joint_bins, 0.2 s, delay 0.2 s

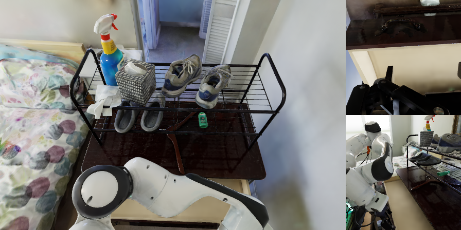R joints -124 -69 95 -167 114 101 -120, 264 -235 10, 42 2 -91, -6 100 0, 89. Camera 133 13 903, 60 5 -80, 11 -99 1

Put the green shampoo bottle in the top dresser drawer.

149 127 119 133 128 138 152 255
